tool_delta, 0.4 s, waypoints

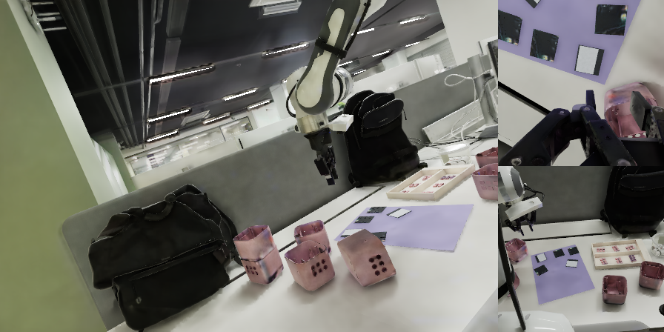R 213 188 775, 2 99 11, -56 10 -83, 36. Camera 399, -3 7 100, 93 36 0

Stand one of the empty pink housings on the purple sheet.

R375530606483504456499
